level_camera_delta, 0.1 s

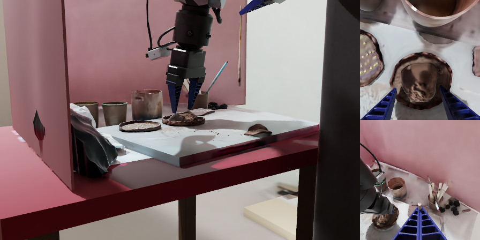R 163 -79 1112, -81 42 41, 45 0 89, 2. L 4 158 1016, -18 98 11, 55 1 83, 67. Camera 215, 0 18 98, 100 0 0

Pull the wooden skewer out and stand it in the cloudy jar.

R472499501500500500498 L477475484501497503492
